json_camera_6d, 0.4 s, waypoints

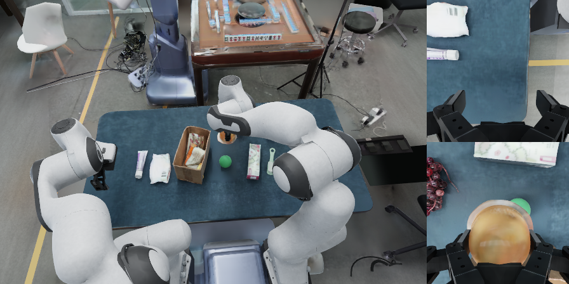R 67 -44 1196, 2 55 83, -4 83 -55, 63. L -410 138 989, 5 56 82, 6 82 -57, 85. Camera 1192, -2 -55 -83
{"right": {"position": [0.067, -0.044, 1.196], "rotation": [0.999, 0.021, -0.034, -0.037, 0.832, -0.553], "gripper": 0.063}, "left": {"position": [-0.410, 0.138, 0.989], "rotation": [0.997, -0.075, -0.004, 0.059, 0.822, -0.566], "gripper": 0.085}}

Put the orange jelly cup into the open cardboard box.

{"right": {"position": [-0.089, -0.010, 1.181], "rotation": [0.997, 0.044, -0.064, -0.072, 0.833, -0.549], "gripper": 0.023}, "left": {"position": [-0.410, 0.138, 0.989], "rotation": [0.997, -0.075, -0.004, 0.059, 0.822, -0.567], "gripper": 0.085}}
